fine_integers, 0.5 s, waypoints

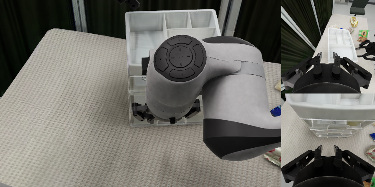R 380 70 127, 40 11 -91, 29 -96 2, 43. L 586 192 285, 20 -58 -79, -96 -29 -3, 42. Camera -130 0 769, 65 16 -74, 23 -97 0
38013,6995,12686,-29920,-4563,-6491,4278,58551,19155,28481,21398,-15982,7578,4235

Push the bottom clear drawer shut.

38013,6995,12686,-29920,-4563,-6491,4271,57916,19137,29059,21364,-15789,7280,4215
